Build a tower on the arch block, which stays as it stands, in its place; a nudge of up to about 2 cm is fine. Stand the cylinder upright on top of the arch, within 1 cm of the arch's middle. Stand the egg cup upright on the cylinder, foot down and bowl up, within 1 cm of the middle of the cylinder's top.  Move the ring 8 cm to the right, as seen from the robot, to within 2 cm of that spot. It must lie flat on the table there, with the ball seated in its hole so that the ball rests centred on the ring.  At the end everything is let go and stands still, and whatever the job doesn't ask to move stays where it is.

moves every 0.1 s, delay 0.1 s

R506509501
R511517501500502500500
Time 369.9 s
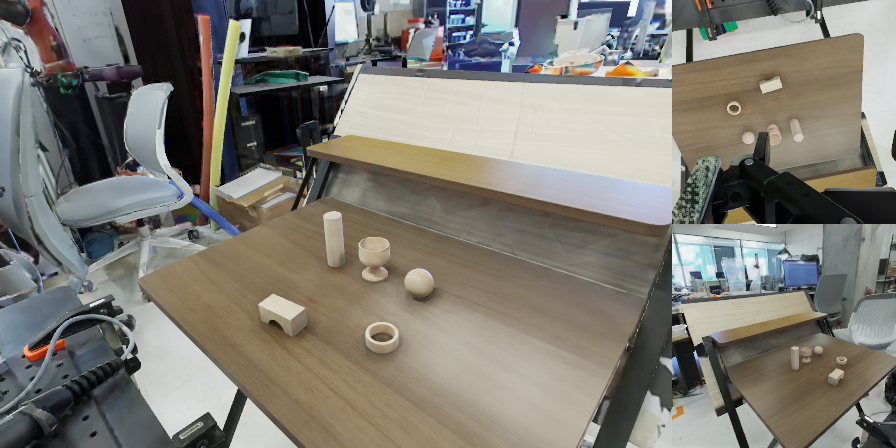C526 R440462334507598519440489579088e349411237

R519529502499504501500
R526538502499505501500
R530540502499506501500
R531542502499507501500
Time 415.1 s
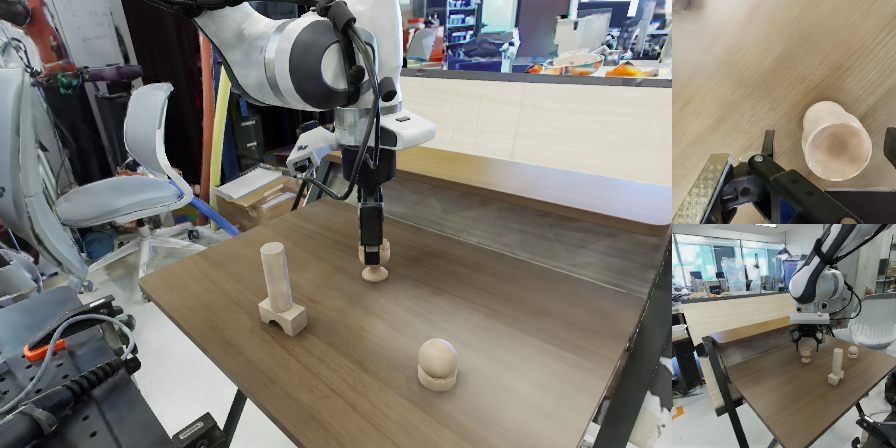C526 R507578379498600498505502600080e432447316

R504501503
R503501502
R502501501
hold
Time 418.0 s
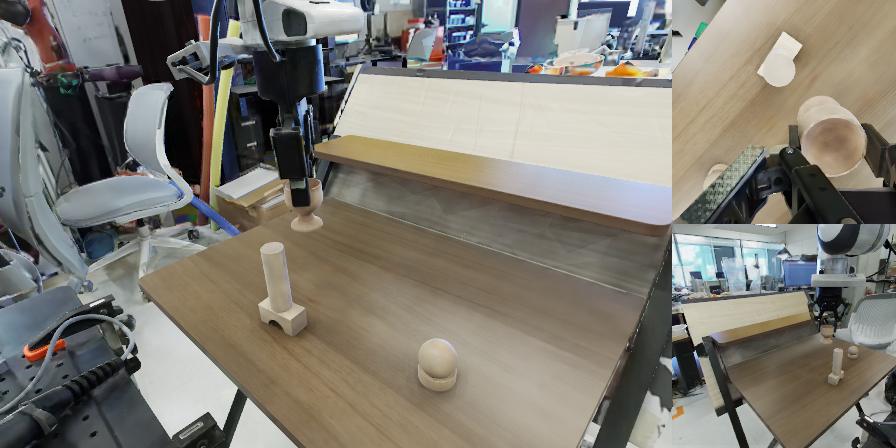C526 R484546362499600500504500600048e412414297

R475484476
R481487481
R486493486
R490498489
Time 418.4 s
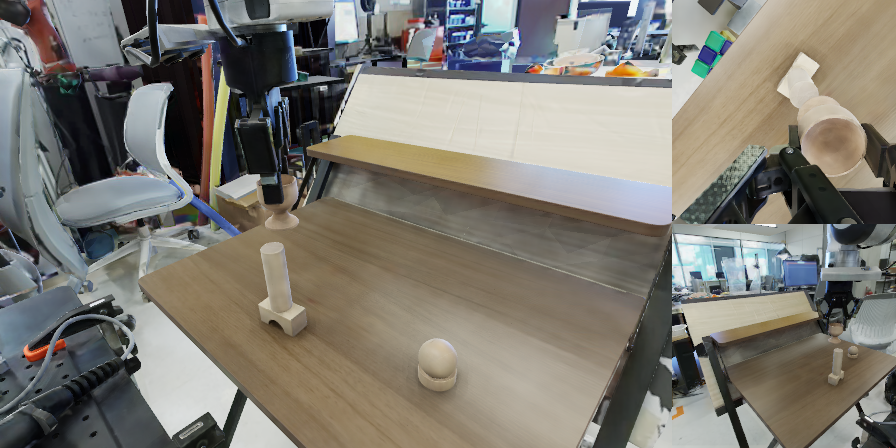C526 R478543357499600500504500600048e407410292

R492501491
R493503491
R494503492
R495503493
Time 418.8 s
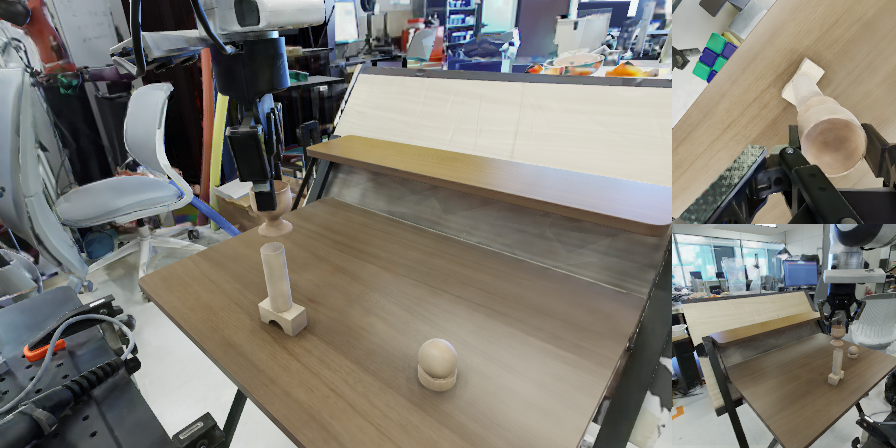C526 R476544356499600500504500600048e406409291

R496500494
R497499495
R498497496
R498497496
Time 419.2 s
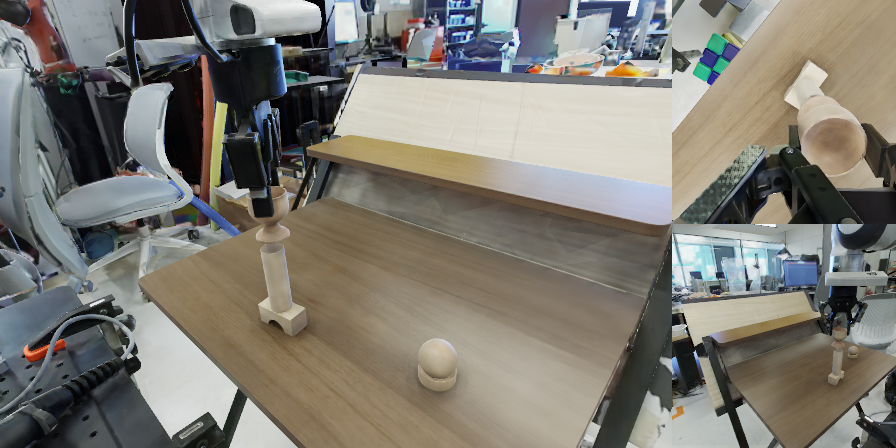C526 R475546355499600500504500600048e406409291

R499497497
R499497496
R498496497
R498496497
R498496498
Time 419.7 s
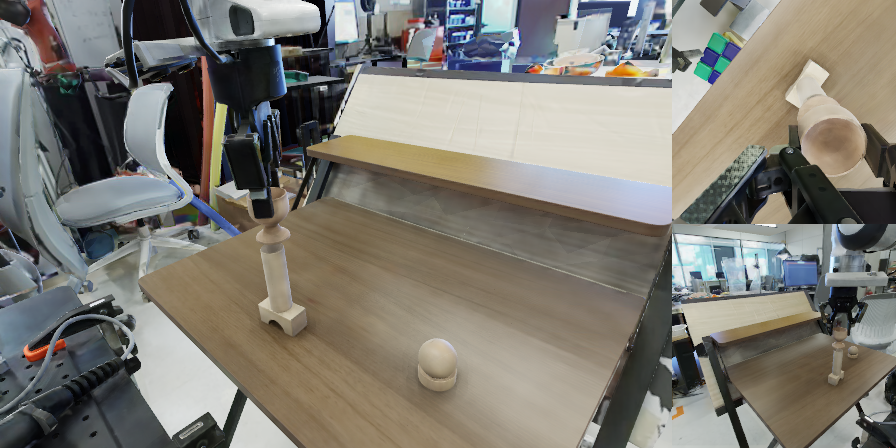C526 R475546355499600499504501600048e406409291

R499496498
R499497499
hold
hold
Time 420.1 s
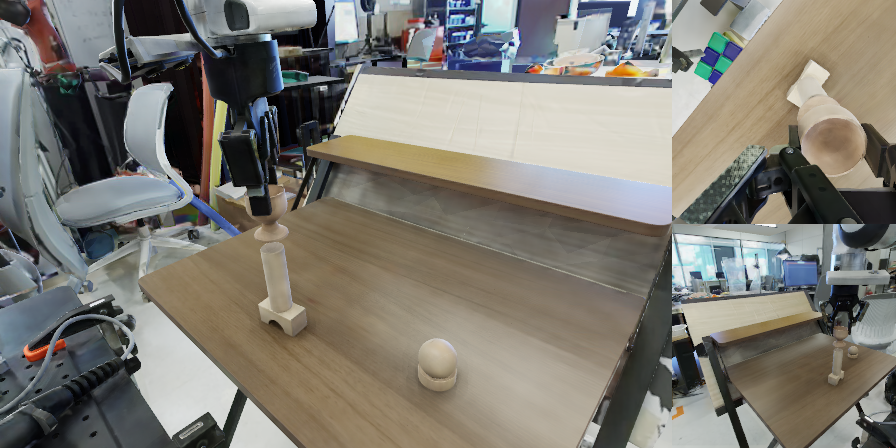C526 R475545354500600500505500600048e405409291

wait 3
R500504500
R500507500
R500509500
R501511501
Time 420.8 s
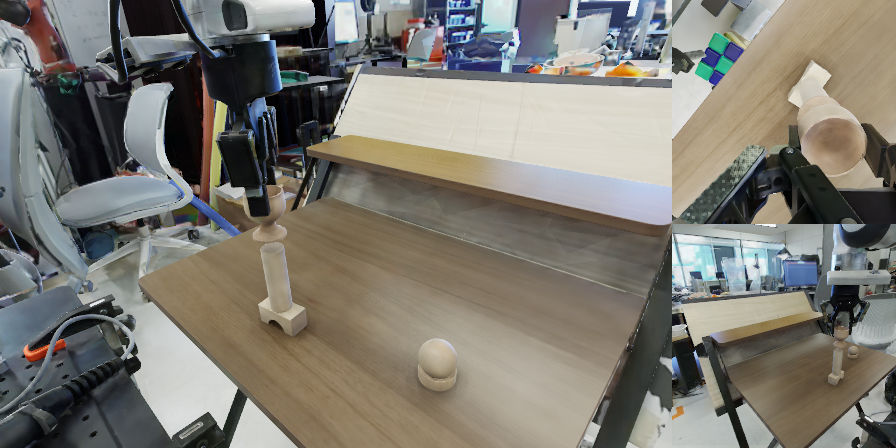C526 R474545354500600500505500600048e405409290

R501513502
R502514502
R503512503
R503510503
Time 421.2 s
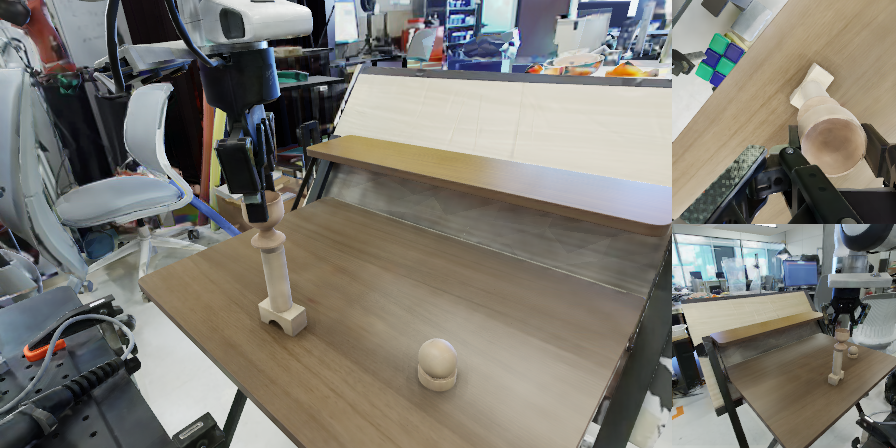C526 R474546353500600499505501600048e405409291

R503508504
R503507504
R503506504
R503506504
R503506503
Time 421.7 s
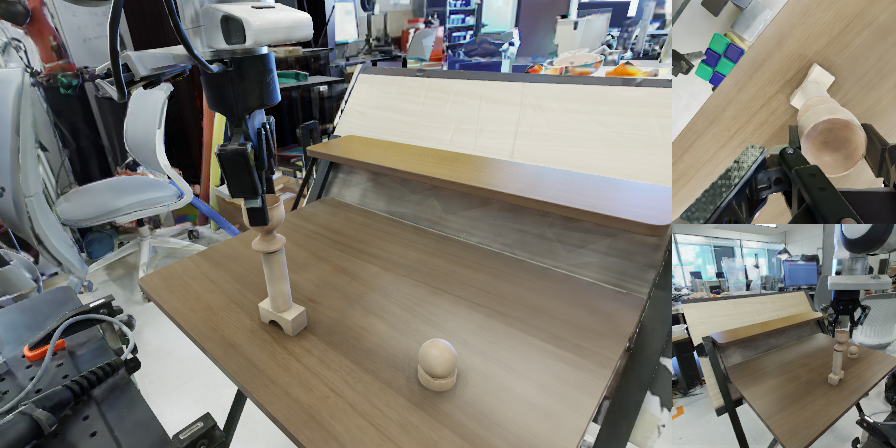C526 R474547353500600499505501600048e405409291

R503504503
R502502503
R502500503
R502499503
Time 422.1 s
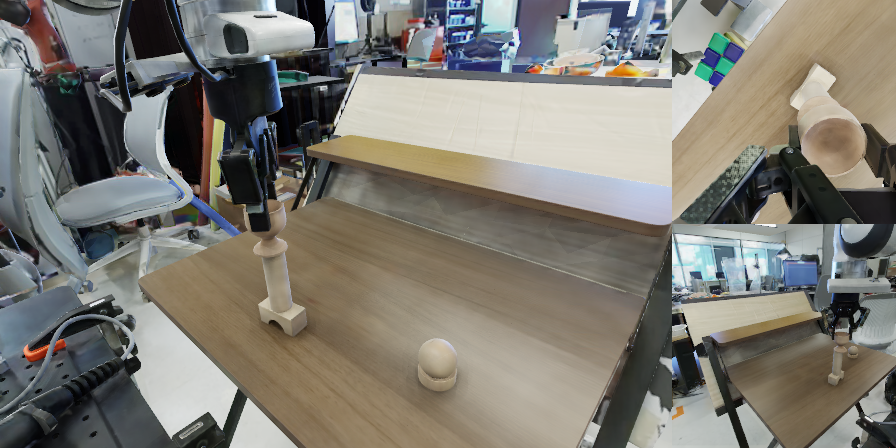C526 R474549353500600499505501600048e406410292

R501499502
hold
hold
hold
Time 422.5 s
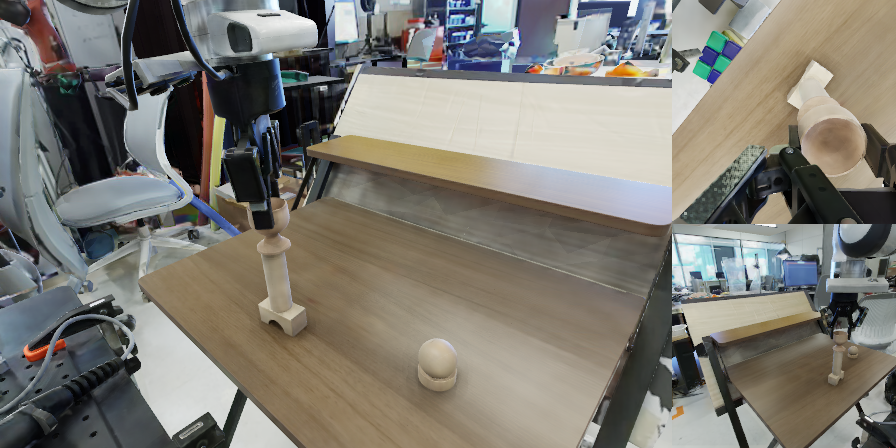C526 R475549354501600500504500600048e406410293

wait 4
R499500499500501501534
R499500499500501501534
R499500499500500501534
R500500499500500500526
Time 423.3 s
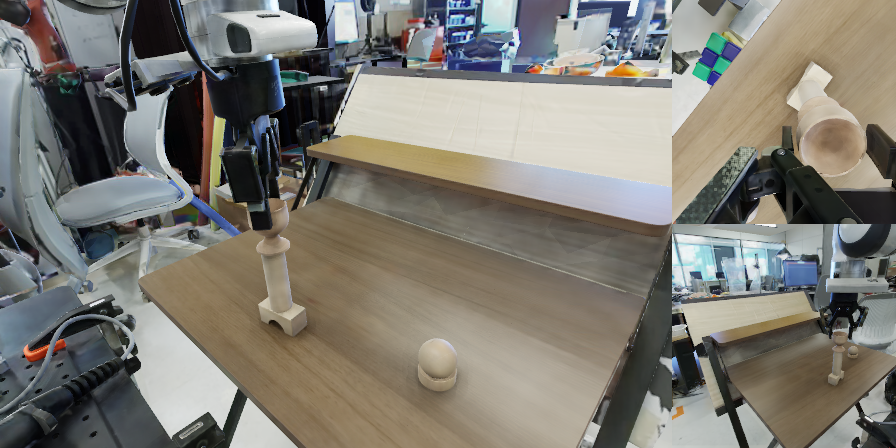C526 R475549354500600500505500600057e406410293

R500489499500500500522
R500478499500500500512
R500458499
R500440499
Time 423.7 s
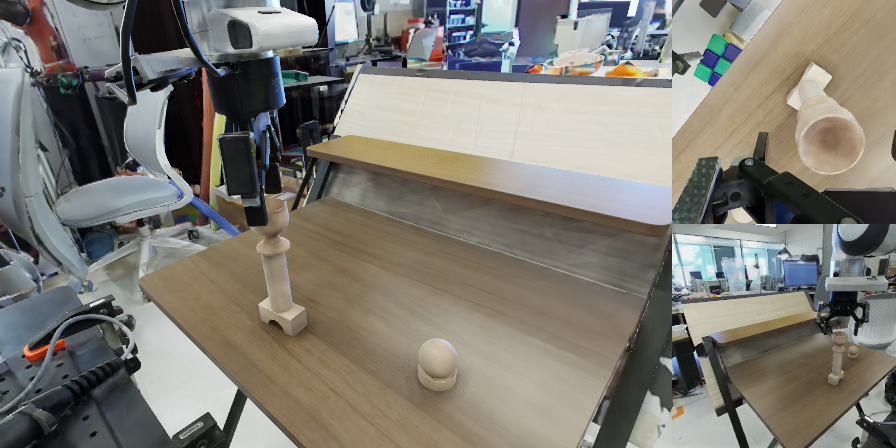C526 R475548354499600499505501600088e406410292

R499437498
R498441496
R497461494
R498480493
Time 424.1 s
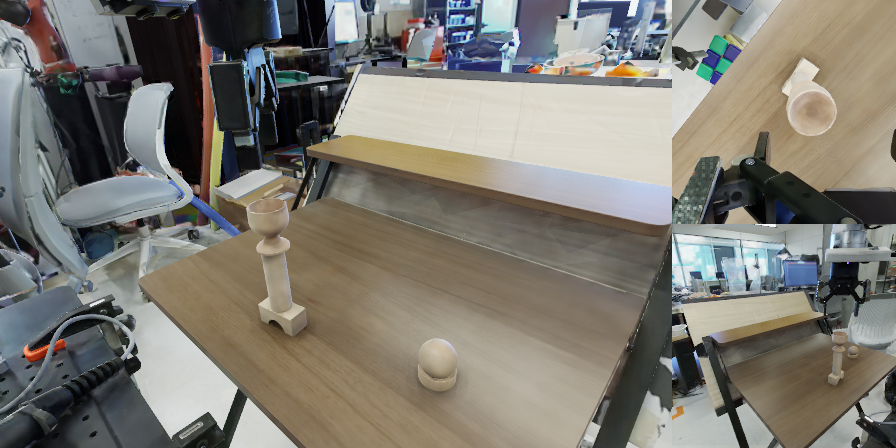C526 R475531356499600501505500600088e401406286

R498493493
R499499494
R499500494
R500500494
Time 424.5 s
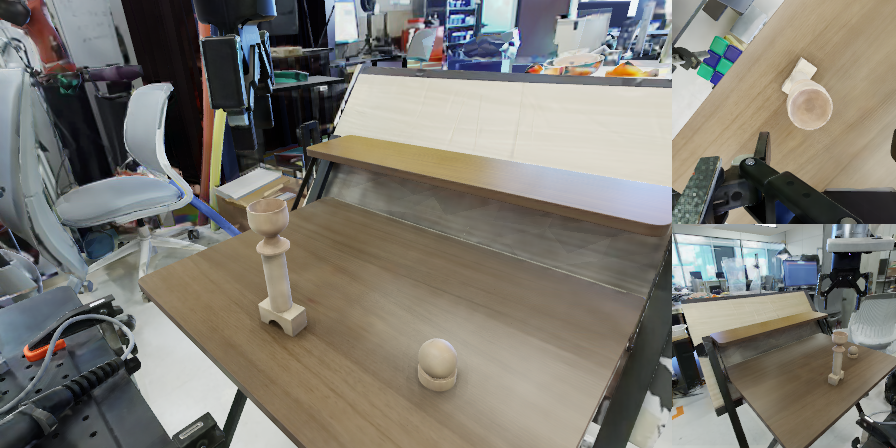C526 R475528356499600501505499600088e399405284

R500500494
R499500495
R499499496
R499498498
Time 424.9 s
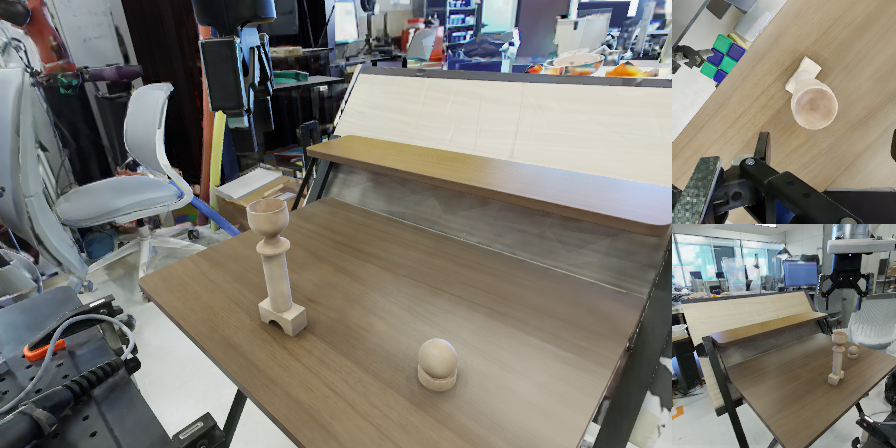C526 R475528355499600499505501600088e399405284

R500497499
R500498500
hold
hold
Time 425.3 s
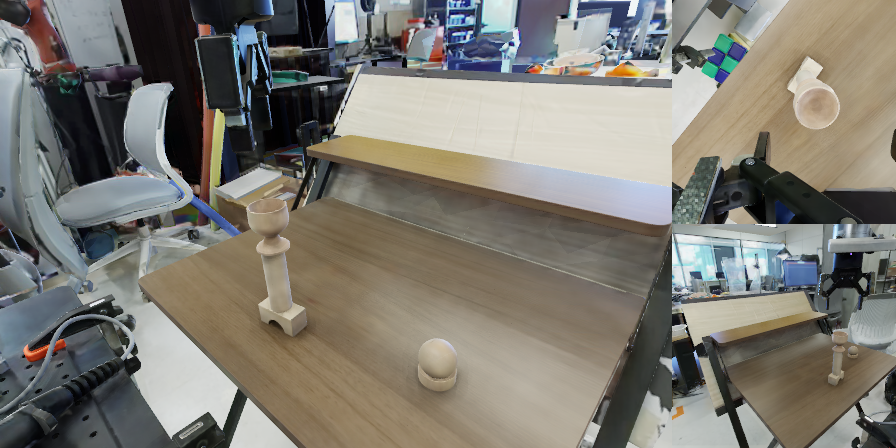C526 R475528354500600499505501600088e398405283

hold
hold
hold
hold
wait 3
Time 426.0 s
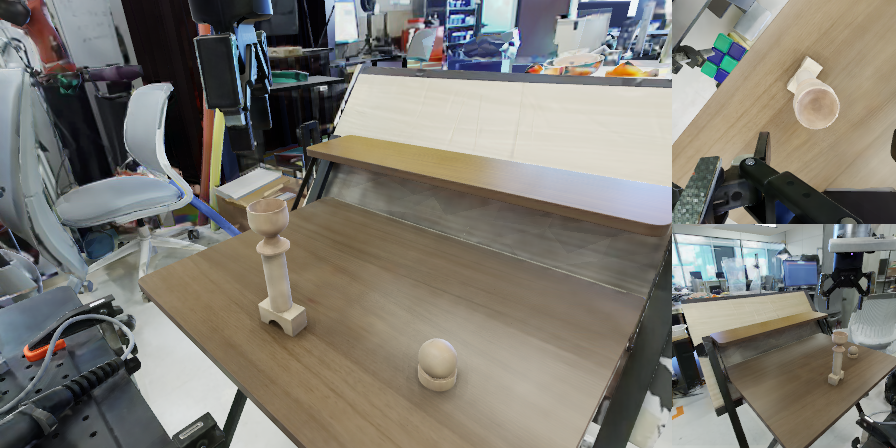C526 R474528354500600500505500600088e398404283

hold
hold
hold
hold
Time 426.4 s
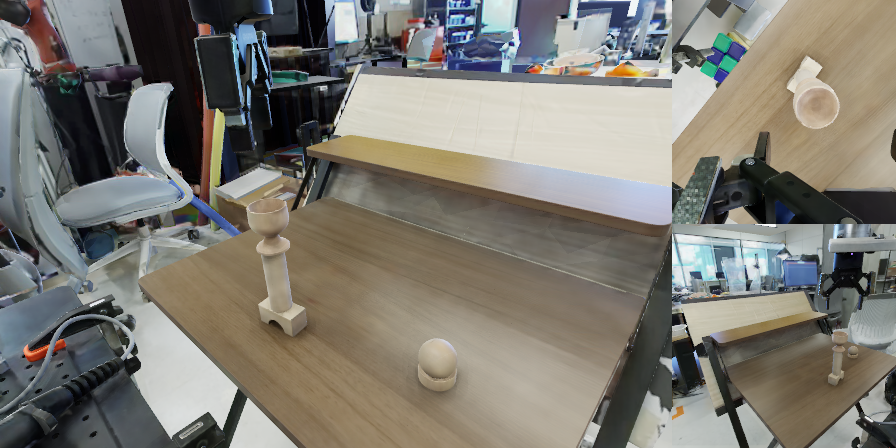C526 R475528354500600500505500600088e398404283

hold
hold
hold
hold
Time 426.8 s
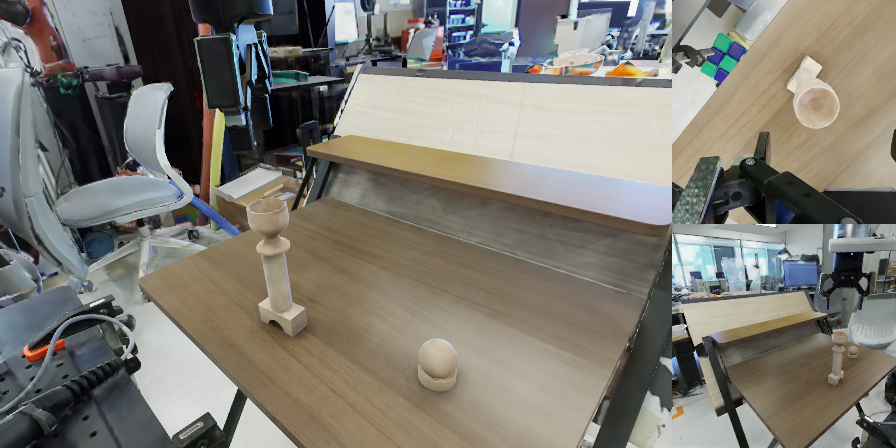C526 R475528354500600500505500600088e398404283

done
